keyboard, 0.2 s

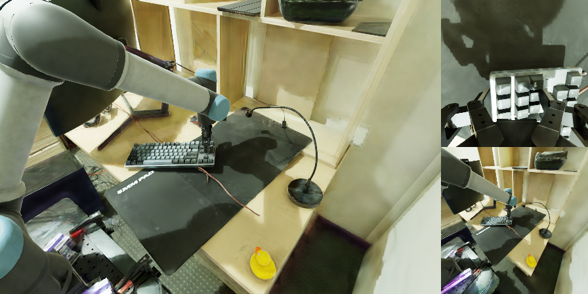R -55 614 715, -1 97 -23, -6 -23 -97, 64. Camera 668, 0 65 76, 100 0 0

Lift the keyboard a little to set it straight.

> a28 f1 w44 i1 q11 x38
